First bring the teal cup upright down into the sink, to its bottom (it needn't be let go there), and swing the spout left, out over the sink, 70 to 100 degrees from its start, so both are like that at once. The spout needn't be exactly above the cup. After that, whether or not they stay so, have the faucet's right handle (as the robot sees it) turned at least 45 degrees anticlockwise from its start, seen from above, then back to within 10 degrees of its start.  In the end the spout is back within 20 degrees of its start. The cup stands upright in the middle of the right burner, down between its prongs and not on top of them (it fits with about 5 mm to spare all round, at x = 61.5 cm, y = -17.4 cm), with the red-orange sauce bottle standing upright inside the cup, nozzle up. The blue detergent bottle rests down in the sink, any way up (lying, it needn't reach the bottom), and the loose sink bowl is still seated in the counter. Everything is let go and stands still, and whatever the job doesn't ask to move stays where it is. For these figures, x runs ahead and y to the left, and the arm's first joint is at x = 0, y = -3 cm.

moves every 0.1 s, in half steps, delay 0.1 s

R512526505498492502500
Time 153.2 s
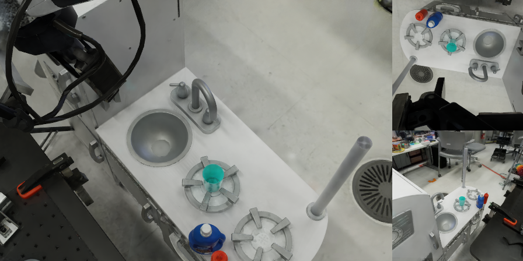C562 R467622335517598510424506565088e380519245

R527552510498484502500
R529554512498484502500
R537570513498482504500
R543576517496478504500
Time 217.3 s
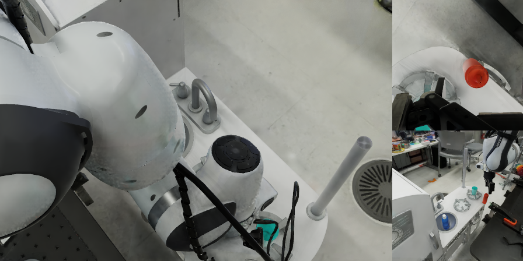C562 R512730304497598483401500514087e459568295

R502506502
R502506500
R502506500
R502506500
R502506500
R502506500
R502504500
R504504500
R504502502
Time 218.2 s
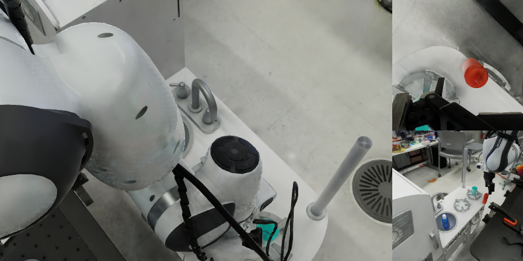C562 R511731304497598483401500513087e459568295

R504502502
R504500502
R504500502
hold
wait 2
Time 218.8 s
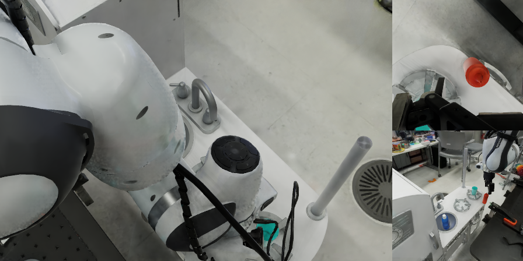C562 R512731305498599483401500513087e459569295

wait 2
R500526500
R502552502
R502570504500502500492
R502578506500502500492
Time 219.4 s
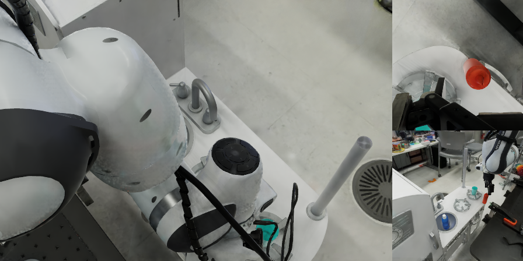C562 R512733304497598483401500513087e459570296

R505568508500502498493
R507554512
R507532512502502498460
R505516512502502498460
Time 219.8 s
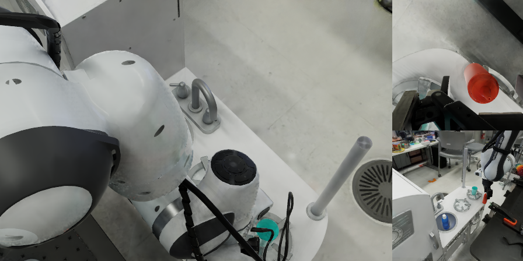C562 R512743304497598482401500513076e462579297

R503504512502502500460
R501500510502502500460
R499498508502502500460
R496500506502502500460
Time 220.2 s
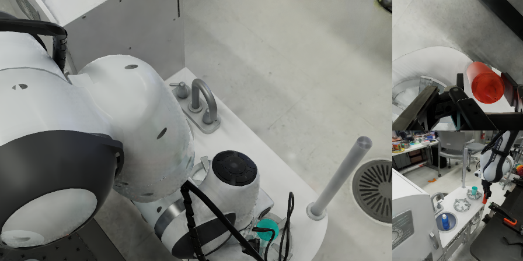C562 R513745305498598482401500513042e462581298

R496500504502502500463
R496500504502502500466
R496500504502502500466
R496500504502502500466
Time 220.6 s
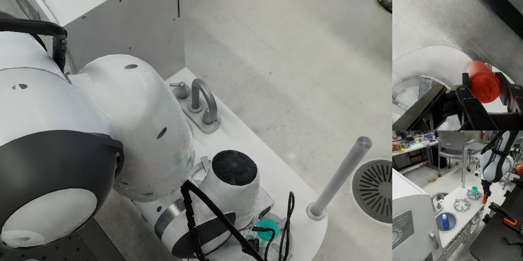C562 R513745305498598482401500513034e462581298

R496500504
R496500502
hold
hold
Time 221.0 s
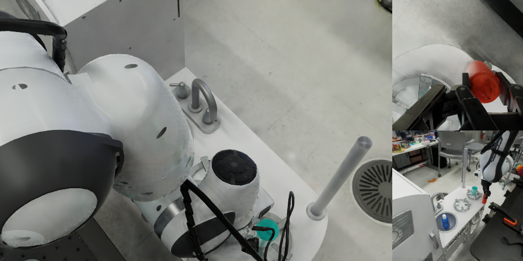C562 R513745305498598483401500514034e462581298

R494490496
R490482495
R490468495
R488454495
R494428494
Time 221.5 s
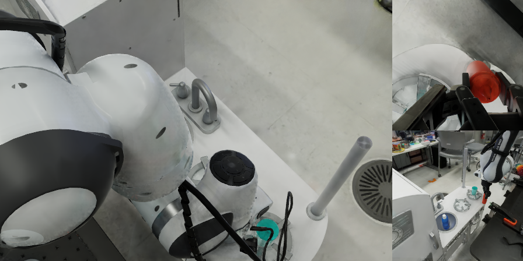C562 R512744306498599483401500514034e462580297

R498406494
R523386508
R546374521
R560386528496498504490
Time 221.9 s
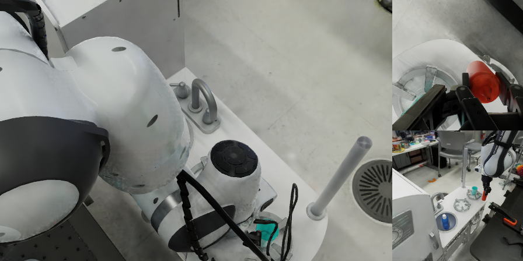C562 R514735308499599485401502515034e460573296

R568406531494498504490
R571426533494496506490
R554452522496496506490
R554462522496496506490
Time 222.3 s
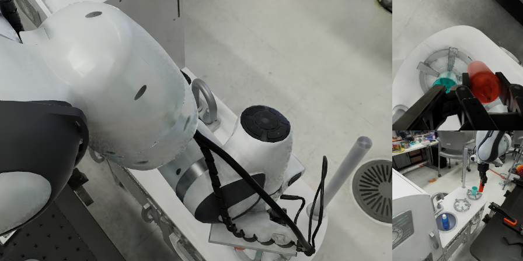C562 R524721313499599484401502516034e458567295

R549466519496496504490
R551470518496496504490
R547474519496496504490
R541480515498496506490
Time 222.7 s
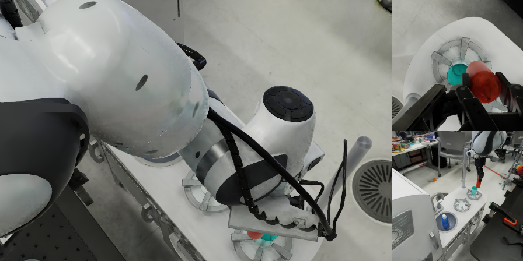C562 R531716317500599484401502516034e458567295

R531496510498496506490
R524510504498496506490
R518518501496496504490
R516520501496496504490
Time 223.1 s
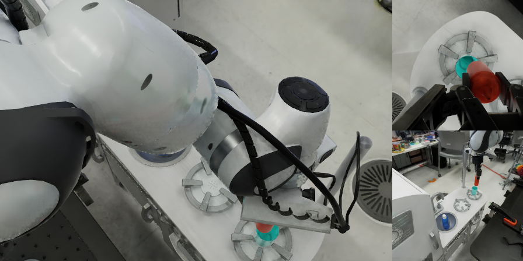C562 R535715319499599484401502515034e459568295

R516518501496496504490
R516516503496496504490
R516512501496498504490
R512506499
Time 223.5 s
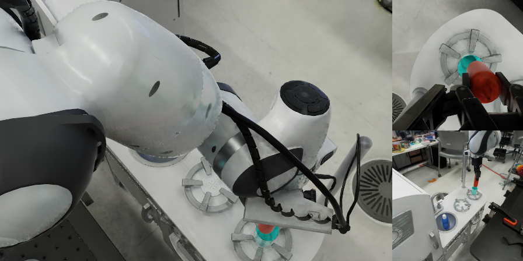C562 R536718320499599484401502515034e460572295

R510502497
R508498497
R508496495
R506496496496498504490
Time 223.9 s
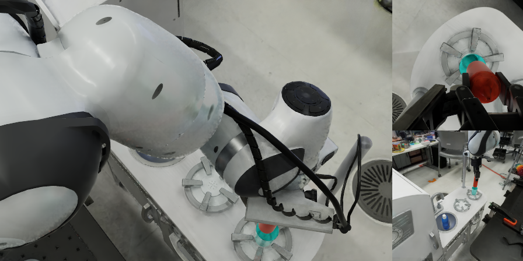C562 R537719320499599484401501515034e461573295

R506496496
R504498496
R502500498
hold
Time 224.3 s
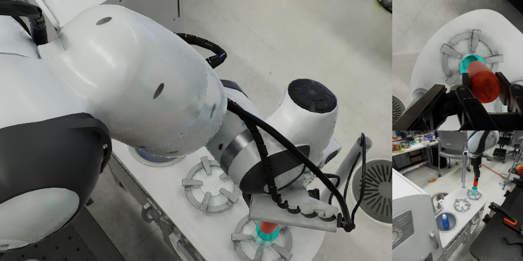C562 R538719320497598483401500515034e461574295

hold
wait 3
R504506500
R508514499
R508520499
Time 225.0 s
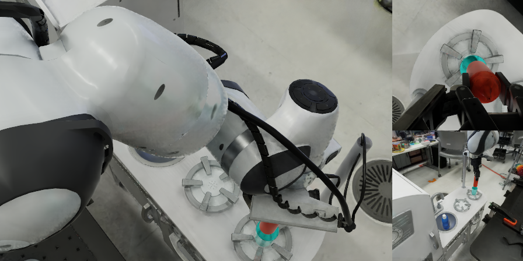C562 R538719320497598483401500514034e461574295

R506526500
R504524500
R504520502
R504516502
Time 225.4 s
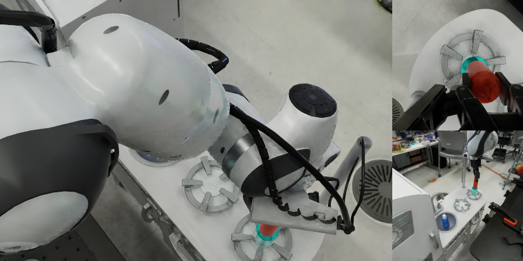C562 R538722320497598482401500514034e462577296

R506514502
R506514502
R504516502
R508524501
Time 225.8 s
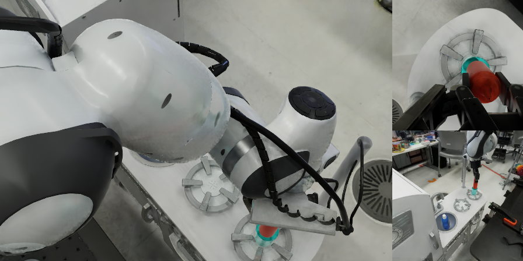C562 R538724320497598482401499514034e462579296

R510534503
R510542503
R508548503
R508550503
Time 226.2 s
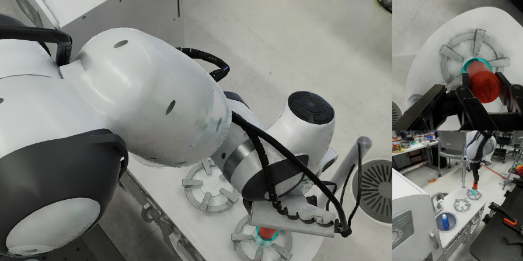C562 R538728320496598482401499514034e463582297

R510546503
R510534505
R510530505
R508526505
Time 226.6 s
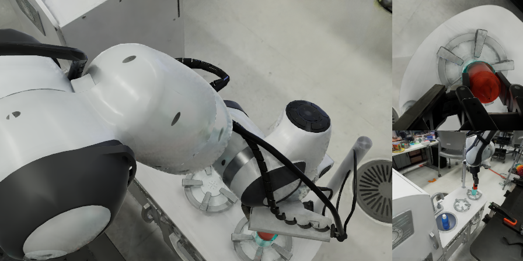C562 R538734320496598481401498514034e464588297

R508522505
R506522506
R506522504504500496490
R506522504504500496490
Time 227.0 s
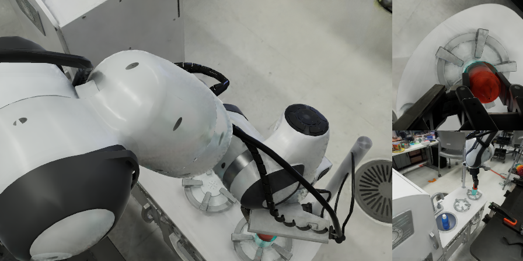C562 R538737320496598481401498514034e464590297

R506522506504500496490
R508518505504500496490
R508514505506500496490
R508510505506500496490
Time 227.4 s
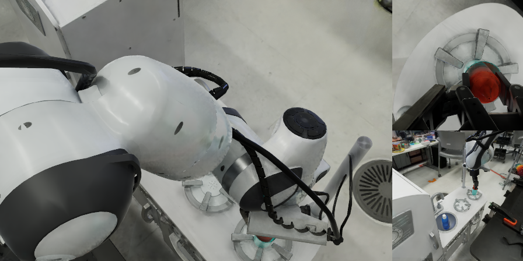C562 R538739319496598481401498514034e464592297

R508506505504500496490
R507504508504500496490
R507504508504500496490
R504504506
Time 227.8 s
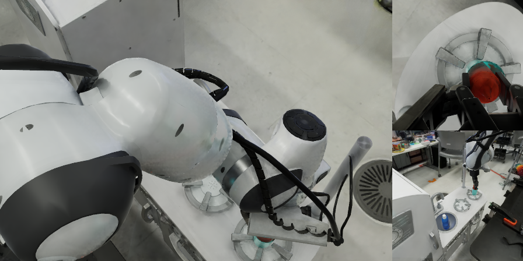C562 R538740319496598481401499514034e464593297

R500504504
hold
hold
hold
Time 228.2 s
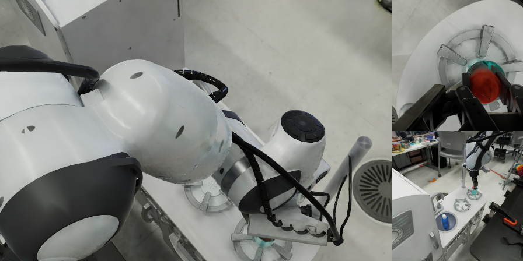C562 R539740320498598482401500513034e464593297

hold
R498496500500502500536
R498494500500500500536
R498488500500500500536
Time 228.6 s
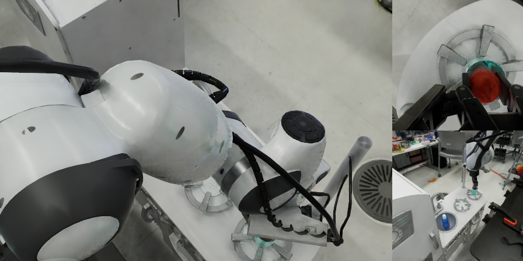C562 R539740320498598483401500514038e465593297

R498482498500500500528
R498454496500500500525
R496424496498502500517
R480384497498500502515
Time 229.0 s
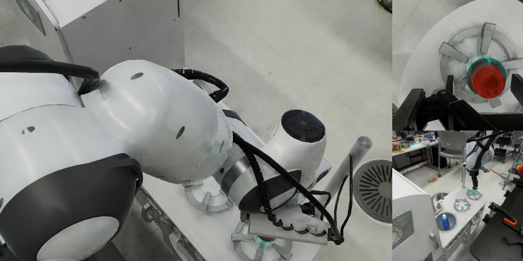C562 R540739321498599483401501514072e464591297

R460356495498500502507
R439352494496500504511
R425358491494500504500
R431398487494500506500
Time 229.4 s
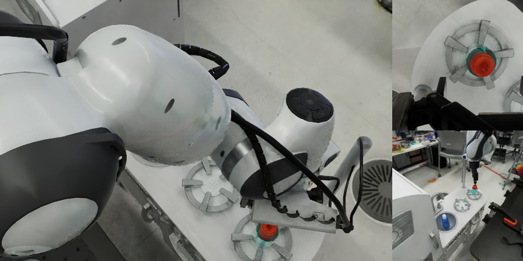C562 R539723323500599485401502514086e462579296

R442436480492500507500
R458464477492502505500
R470480476492502505500
R478486479492502503500
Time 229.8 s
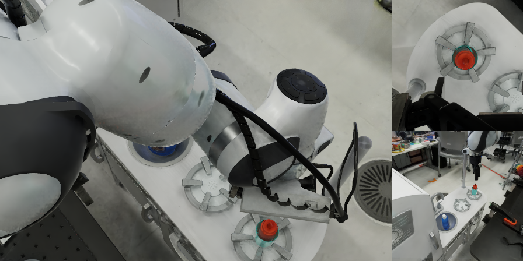C562 R534715323499599485401501513088e459569296

R483484483494502502500
R487482487494502500500
R493484490
R496488494
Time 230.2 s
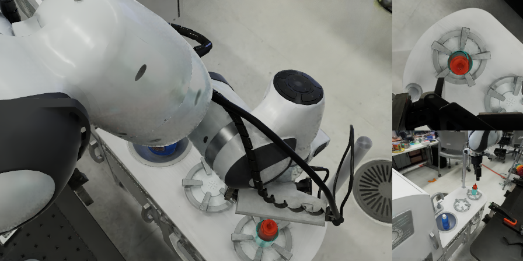C562 R532714322498599484401500514088e458567296

R498496496
hold
R502504498
R504504500
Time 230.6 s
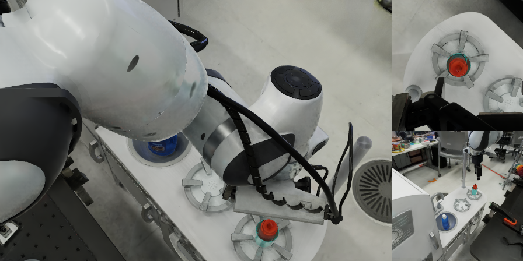C562 R531712321498598482401500514088e457565296

R504504502
R504504504
R504504504
R504504504
R504504504
R504504504
R504504504
R504504504
R504504504
R504504504
R502504502
R502504502
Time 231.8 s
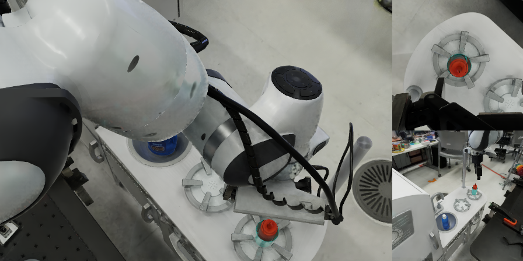C562 R531712321498598482401500514088e457566296

R502504502
hold
hold
hold
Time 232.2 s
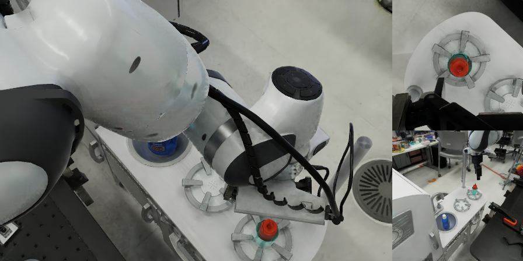C562 R532713321498598482401500514088e457566296

hold
hold
hold
hold
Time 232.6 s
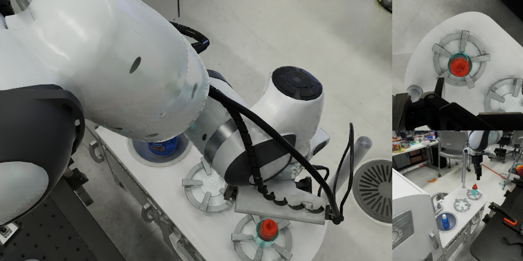C562 R532713321498598482401500514088e457566296

hold
hold
hold
hold
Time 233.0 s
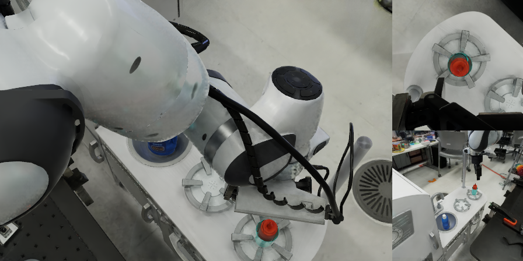C562 R532713321498598482401500514088e457566296

hold
hold
hold
hold
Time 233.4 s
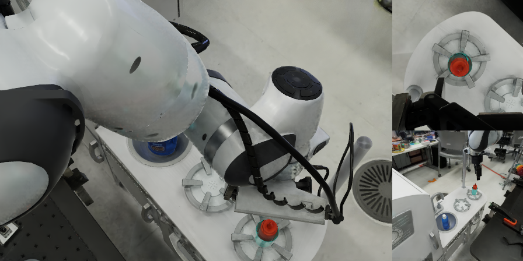C562 R532713321498598482401500514088e457566296

done
